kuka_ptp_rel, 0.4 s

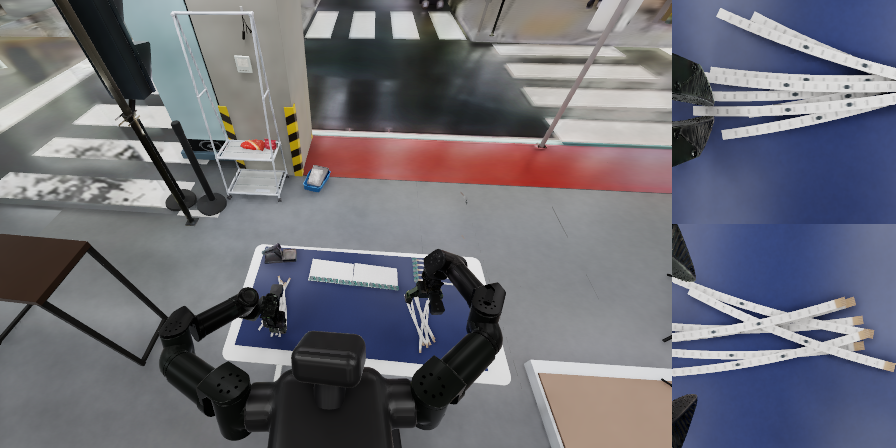R joints -84 -54 95 -65 58 -70 30, 446 -393 61, 0 0 -100, -1 100 0, 95. L joints -69 57 -90 -99 139 44 61, 356 236 18, 0 1 -100, -8 -100 -1, 10. Camera -124 -23 1308, 65 0 -76, -2 -100 -2

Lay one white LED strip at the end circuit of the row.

R: GRIP(94.4)
L: PTP_REL {A1 -1.74, A2 1.97, A3 0.63, A4 -2.48, A5 3.16, A6 0.97, A7 2.19}
L: GRIP(3.3)
